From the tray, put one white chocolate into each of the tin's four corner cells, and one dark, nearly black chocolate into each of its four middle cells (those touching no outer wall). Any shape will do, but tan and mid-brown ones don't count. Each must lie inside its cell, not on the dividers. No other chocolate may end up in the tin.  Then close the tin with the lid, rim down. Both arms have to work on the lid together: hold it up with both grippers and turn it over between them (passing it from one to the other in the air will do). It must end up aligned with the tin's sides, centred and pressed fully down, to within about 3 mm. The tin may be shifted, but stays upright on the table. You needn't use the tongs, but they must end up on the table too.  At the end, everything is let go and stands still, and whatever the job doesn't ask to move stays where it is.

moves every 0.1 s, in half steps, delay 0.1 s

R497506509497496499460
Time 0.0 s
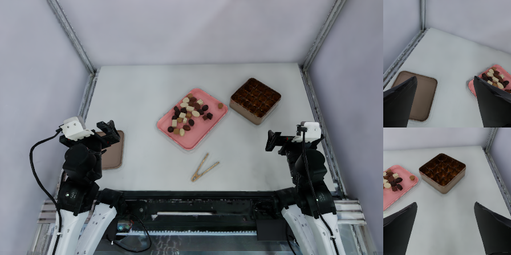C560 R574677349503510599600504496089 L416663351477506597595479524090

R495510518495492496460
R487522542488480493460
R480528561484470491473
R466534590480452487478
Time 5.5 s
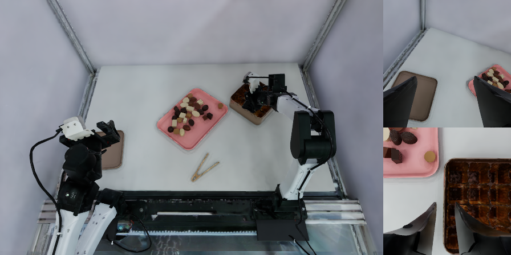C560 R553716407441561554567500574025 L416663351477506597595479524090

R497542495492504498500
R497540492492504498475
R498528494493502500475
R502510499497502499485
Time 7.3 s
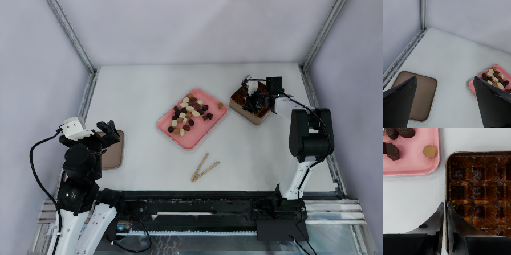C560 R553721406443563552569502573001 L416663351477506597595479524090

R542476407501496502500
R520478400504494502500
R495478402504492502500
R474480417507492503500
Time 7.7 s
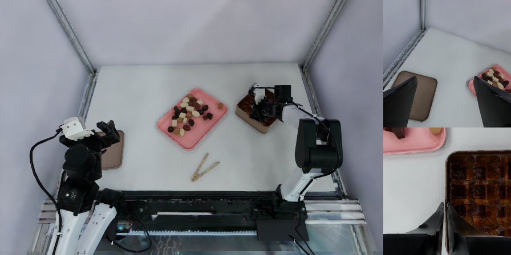C560 R559721393444565552570504571001 L416663351477506597595479524090

R466482434507492503500
R468492459507492503500
R475502476507494503500
R486508490507498503500
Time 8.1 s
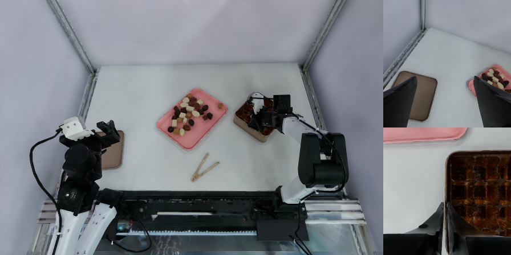C560 R556721383443564551568503573001 L416663351477506597595479524090

R492514491
R492514488
R496514486
R496514483
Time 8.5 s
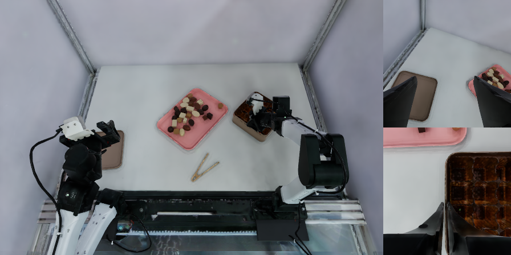C560 R555721384442561554568501573001 L416663351477506597595479524090

R498514482494498499500
R498514482494498499500
R498514482494498499500
R498514482494498499517
R498514482494498499517
R498514482494498499515
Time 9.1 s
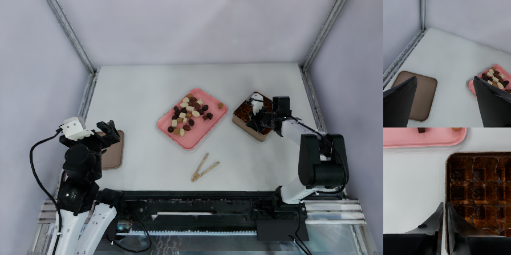C560 R555722384442561554569501573009 L416663351477506597595479524090

R497502492
R497502492
R497502492
R497502492
R498502494
R500502493
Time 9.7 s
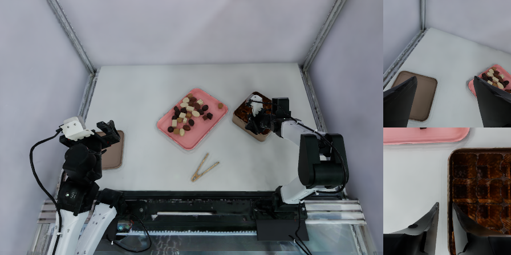C560 R554723383442562553568502573017 L416663351477506597595479524090

R500502493
R500502493
R501502494
R501502494
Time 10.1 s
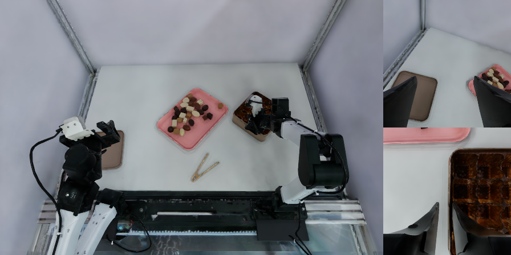C560 R554723383442562553568501574017 L416663351477506597595479524090

R502502496
hold
hold
hold
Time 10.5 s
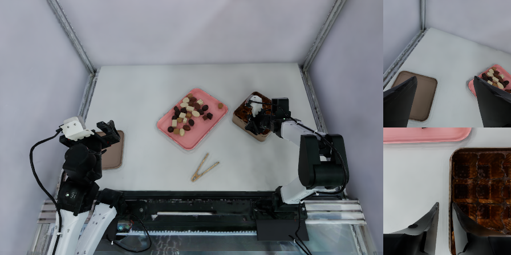C560 R554723382442562552568501574017 L416663351477506597595479524090

hold
R500490500503500501500 L508496509497504502460
R501478502506500501500 L517492518493508504460
R501450504514500500500 L537482541485518510460
